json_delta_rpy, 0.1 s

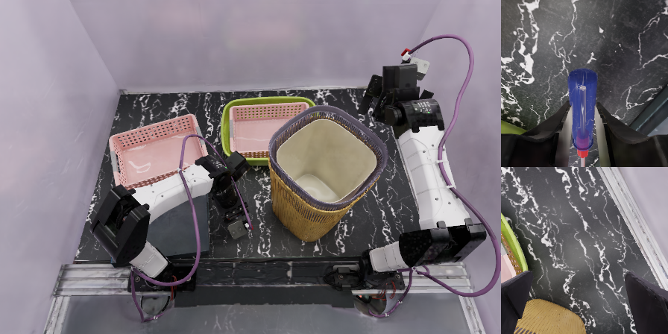R 363 -332 315, 72 -37 -59, -45 -89 0, 92. L 206 93 68, -11 -24 -96, -41 89 -17, 24. Camera -181 25 951, 51 1 -86, -1 -100 -2

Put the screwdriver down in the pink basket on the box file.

{"left": {"position": {"x": 0.2, "y": 0.2, "z": 0.9}, "grip": 0.00}}
